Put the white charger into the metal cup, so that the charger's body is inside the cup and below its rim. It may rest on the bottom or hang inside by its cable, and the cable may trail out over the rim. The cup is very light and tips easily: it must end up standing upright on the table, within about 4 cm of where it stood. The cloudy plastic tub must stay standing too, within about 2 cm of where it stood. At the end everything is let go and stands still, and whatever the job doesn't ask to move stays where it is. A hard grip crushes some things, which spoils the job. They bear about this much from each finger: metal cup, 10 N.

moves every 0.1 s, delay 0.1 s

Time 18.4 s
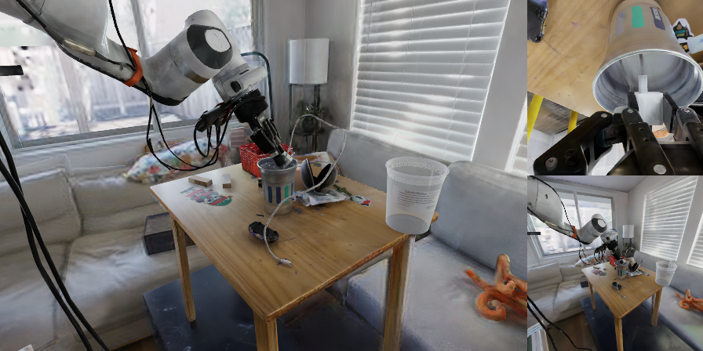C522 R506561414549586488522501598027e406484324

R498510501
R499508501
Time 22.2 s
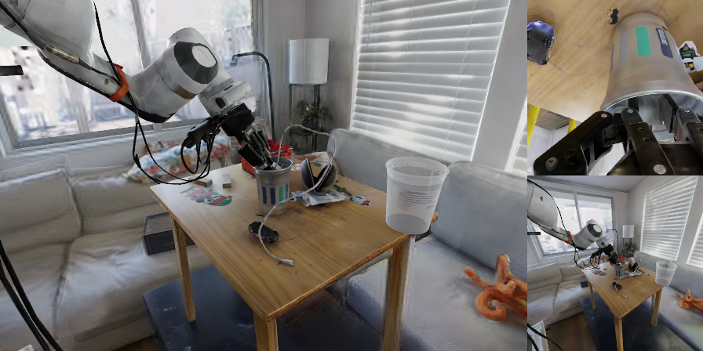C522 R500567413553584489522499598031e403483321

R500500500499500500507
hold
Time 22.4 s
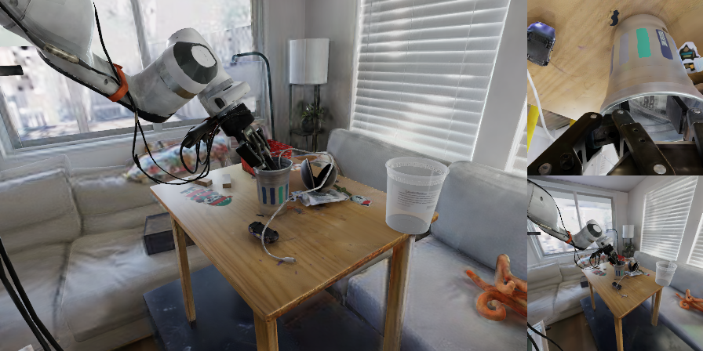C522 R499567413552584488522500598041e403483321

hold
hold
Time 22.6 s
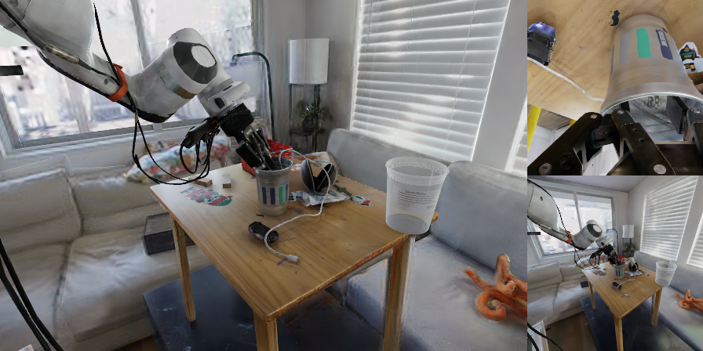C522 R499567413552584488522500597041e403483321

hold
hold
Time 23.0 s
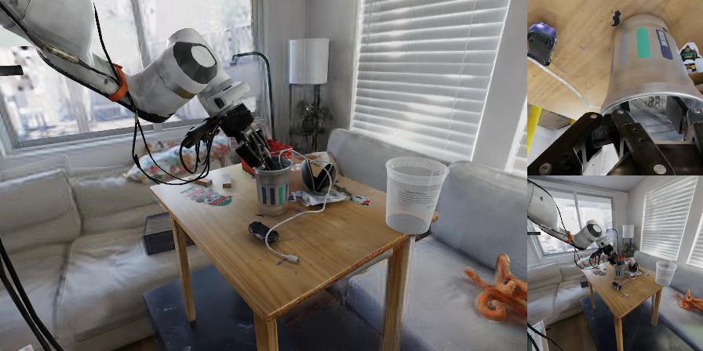C522 R499567413552584488522500597041e403483321

R498487502
R494475503
R490464503501500502500
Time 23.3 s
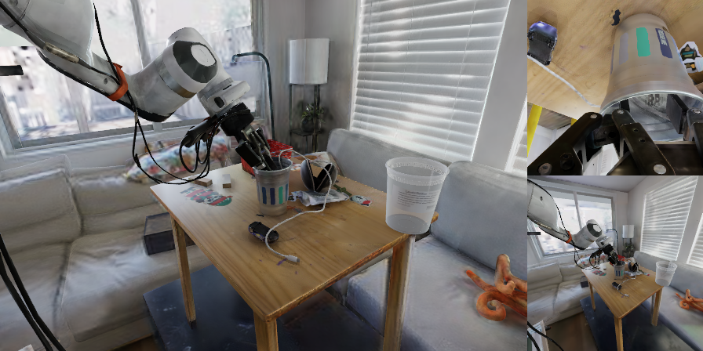C522 R499566413553584487523500597041e402483321

R487459503501499504500
R486456503502499510516
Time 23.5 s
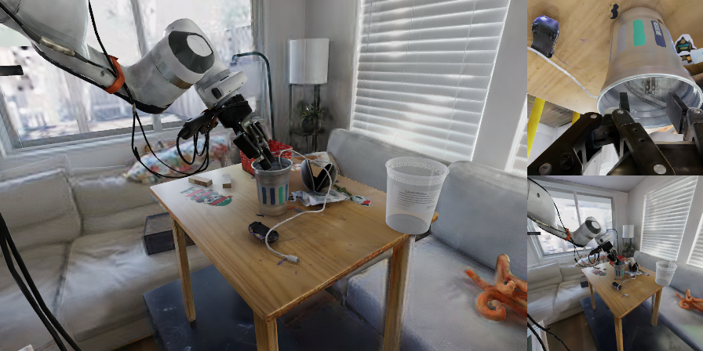C522 R498560413553584487523500597041e401483321

R488454503503499515516
R490454503505499519526
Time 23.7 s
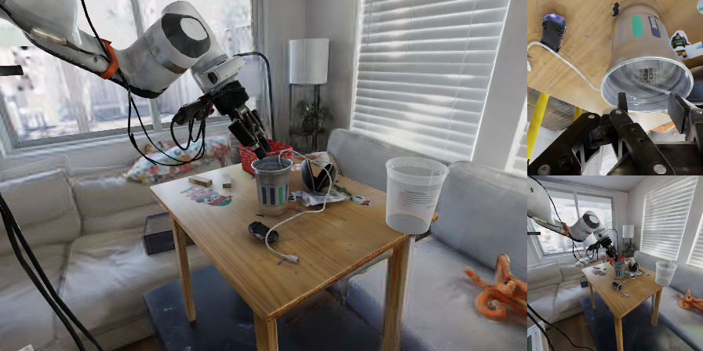C522 R495553413549586488524500597049e400482320

R494455504505498521518
R499470504504498515510
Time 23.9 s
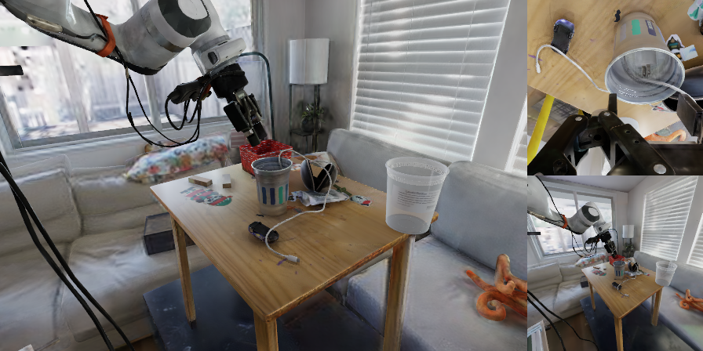C522 R493546413541591489524500597065e400482319

R504485505503498510500
R506500507501498506500
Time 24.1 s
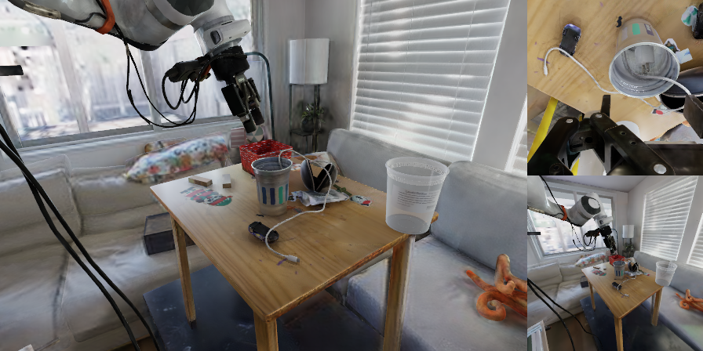C522 R492540413535593492524500597071e400482319

R506507507501499504500
R507507506501499503500
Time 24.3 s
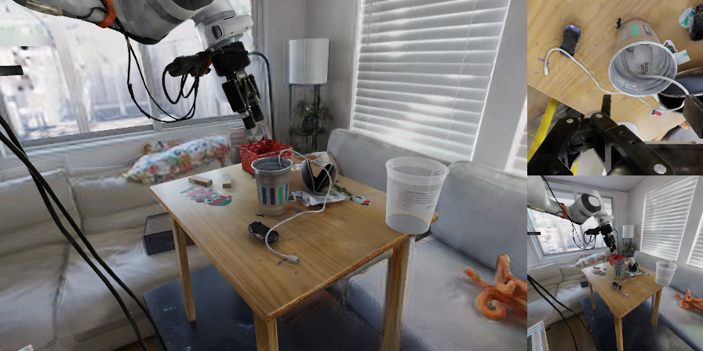C522 R491539413533594492523500597070e401482319

R506505505
R506502504
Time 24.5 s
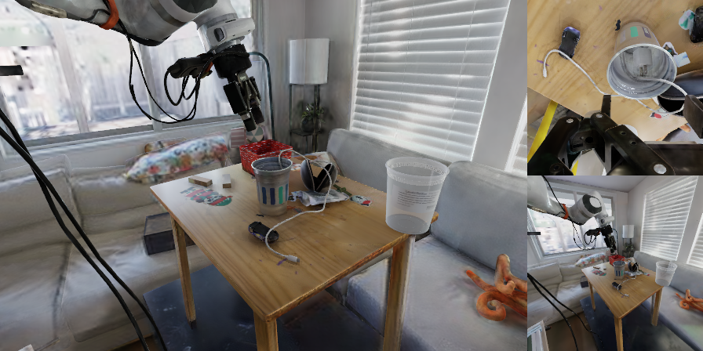C522 R492540414532594492523501597070e402483320

R505500503
R503499502
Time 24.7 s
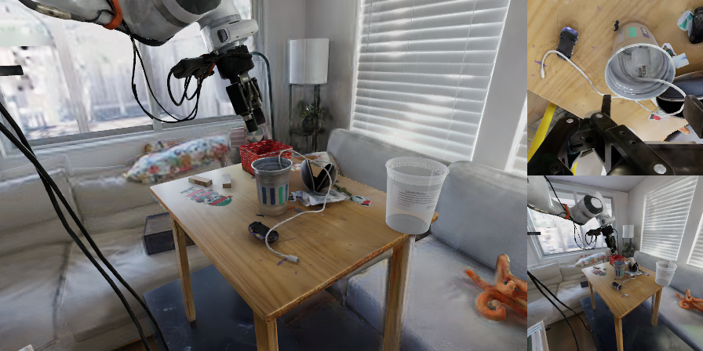C522 R493540414531595492523500597070e403483321

hold
hold
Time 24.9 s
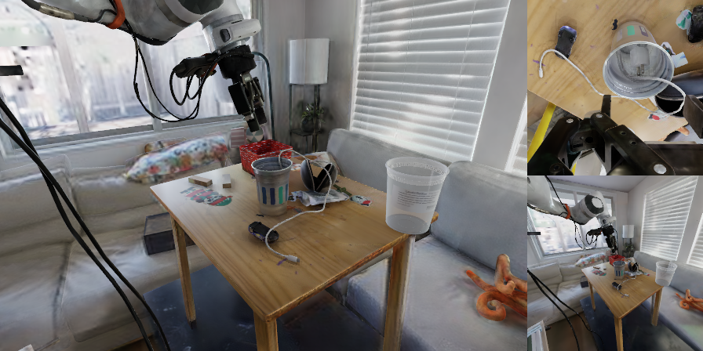C522 R493540414530595493523500597070e403483321

hold
hold
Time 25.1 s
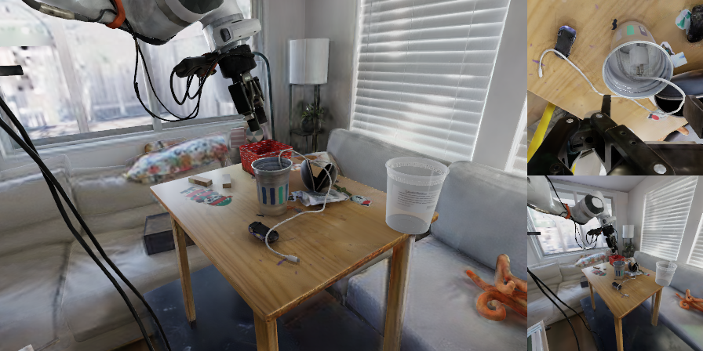C522 R493540414530595493523500597070e403483321

hold
hold
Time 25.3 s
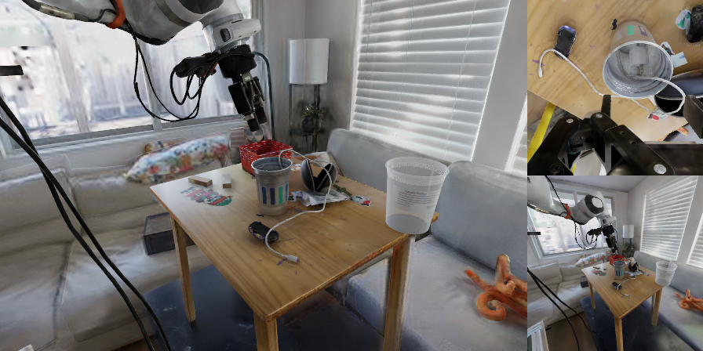C522 R493540414530595493522500597070e403483321

hold
hold
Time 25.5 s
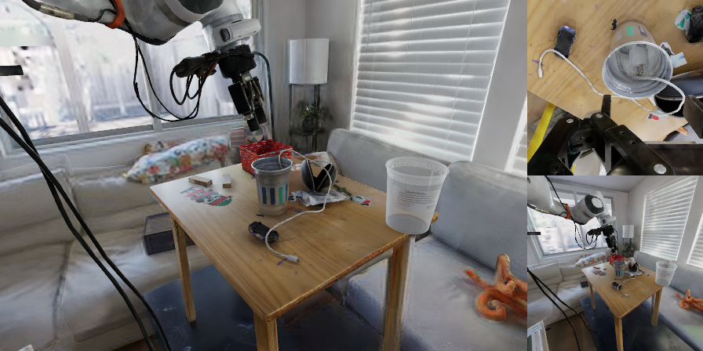C522 R493540415531595493522500597070e403483321

hold
hold
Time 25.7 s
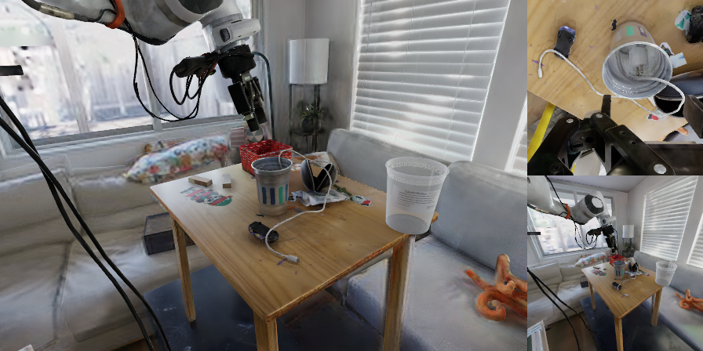C522 R493540415531595493522500597070e403483321

hold
hold
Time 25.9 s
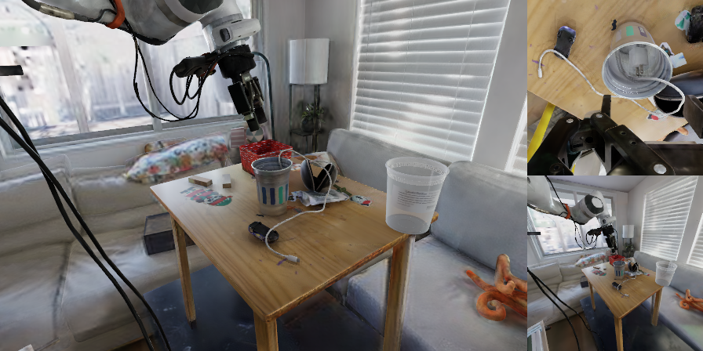C522 R493540415531595493522500597070e403483321

hold
hold
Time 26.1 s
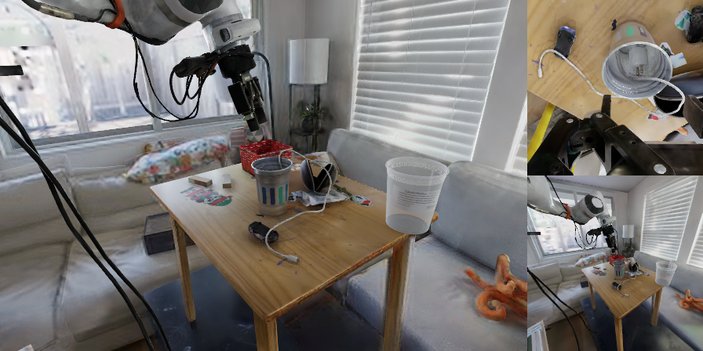C522 R493540415531595493522500597070e403483321

done
